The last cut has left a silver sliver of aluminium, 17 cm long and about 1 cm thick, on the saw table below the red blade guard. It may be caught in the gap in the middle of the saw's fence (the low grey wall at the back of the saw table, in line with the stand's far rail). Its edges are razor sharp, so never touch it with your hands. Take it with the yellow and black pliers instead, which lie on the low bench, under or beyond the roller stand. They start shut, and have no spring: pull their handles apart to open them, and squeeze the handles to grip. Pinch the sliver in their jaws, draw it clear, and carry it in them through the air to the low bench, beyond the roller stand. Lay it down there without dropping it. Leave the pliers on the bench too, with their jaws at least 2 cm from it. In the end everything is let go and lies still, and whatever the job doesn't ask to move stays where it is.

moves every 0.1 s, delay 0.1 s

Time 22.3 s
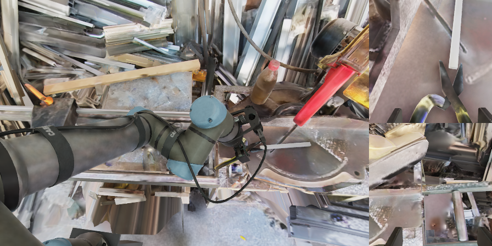C560 R679588302504588548599501488088 L546665323548587512523500403088

L500511499
L500507499
L499505499
L499502499
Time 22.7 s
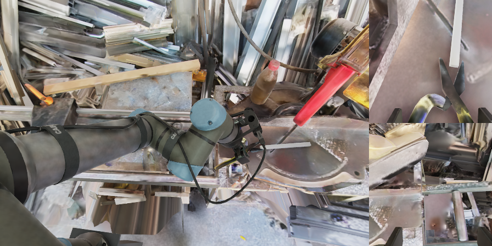C560 R679588302504588548599501488088 L546668323548587512523500403088

L499501500500501500488
L498500501500502500488
L498500500500502500488
hold
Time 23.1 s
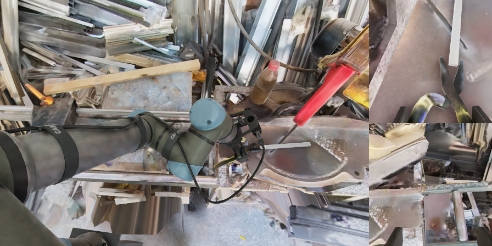C560 R679588302504588548599501488088 L545668323549587511521500402076

L500499500500500500460
L500499500500500500460
L500499500500500500460
L500500500500500500460
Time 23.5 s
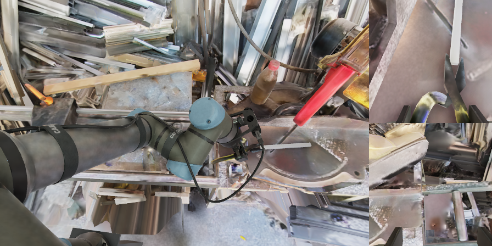C560 R679588302504588548599501488088 L546668323549587511521500402070

L500500500500500500460
L500500500500500500460
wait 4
L498497500
L496493499
L493487499
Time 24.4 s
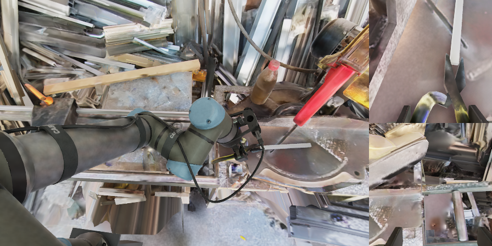C560 R679588302504588548599501488088 L545668323549587511521500402070

L492483499
L495487500
L498494500
hold
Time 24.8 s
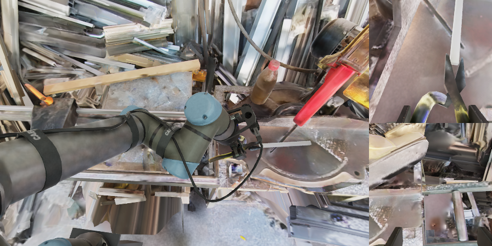C560 R679588302504588548599501488088 L543663323548587511521500402070

hold
L493495502
L486491503
L474483505
L468479505
